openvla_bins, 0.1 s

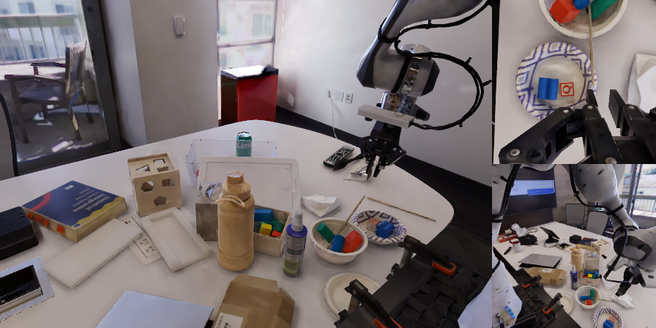R 362 22 954, -24 94 25, -71 -34 61, 20. Camera 650, 3 -88 -48

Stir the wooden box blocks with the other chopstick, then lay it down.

127 132 130 128 128 128 56
